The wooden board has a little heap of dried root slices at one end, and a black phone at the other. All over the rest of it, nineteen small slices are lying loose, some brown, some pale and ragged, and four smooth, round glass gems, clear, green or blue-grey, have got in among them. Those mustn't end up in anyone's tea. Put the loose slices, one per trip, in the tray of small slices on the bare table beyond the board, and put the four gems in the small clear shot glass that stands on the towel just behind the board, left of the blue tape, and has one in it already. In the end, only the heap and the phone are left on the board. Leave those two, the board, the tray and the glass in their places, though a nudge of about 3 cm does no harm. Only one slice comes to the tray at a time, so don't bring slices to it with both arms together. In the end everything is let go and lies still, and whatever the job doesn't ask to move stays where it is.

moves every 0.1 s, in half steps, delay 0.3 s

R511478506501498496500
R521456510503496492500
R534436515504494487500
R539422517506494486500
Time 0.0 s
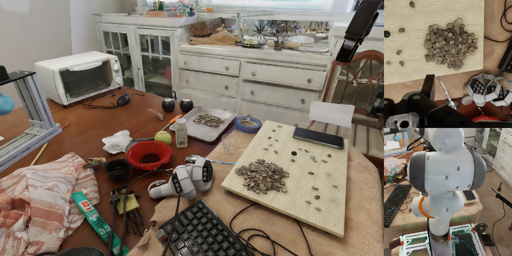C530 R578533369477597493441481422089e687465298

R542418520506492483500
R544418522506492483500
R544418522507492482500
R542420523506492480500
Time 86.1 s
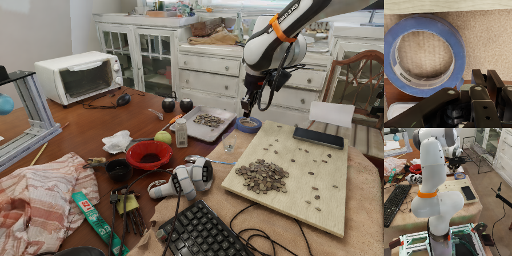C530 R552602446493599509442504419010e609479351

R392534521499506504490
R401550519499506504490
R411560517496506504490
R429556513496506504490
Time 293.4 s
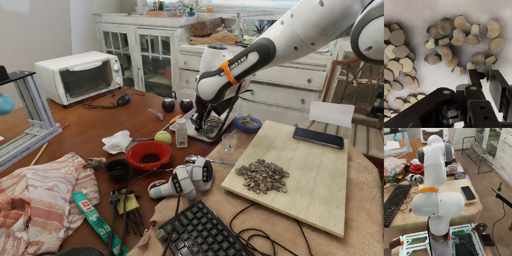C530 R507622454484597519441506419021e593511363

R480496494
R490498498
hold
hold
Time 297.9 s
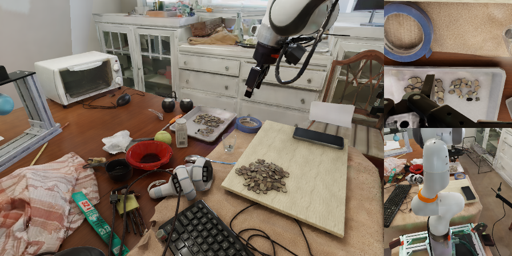C530 R551575433483598511447501415089e629463340

R499502504
R499502504
R499502504
R499502504
R499502504
R499502504
R497500503
R497500503
hold
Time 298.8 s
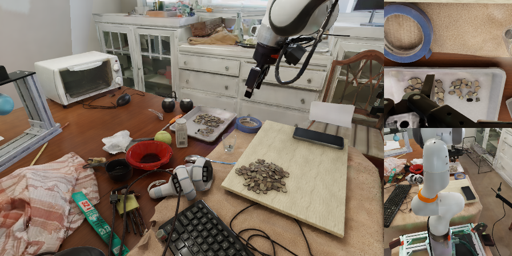C530 R551576432484598511447501415089e629463340

hold
hold
hold
hold
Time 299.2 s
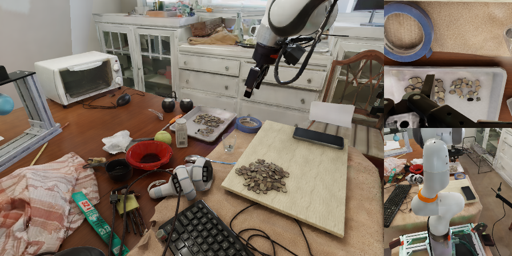C530 R551576433484598511447501415089e629464340

done
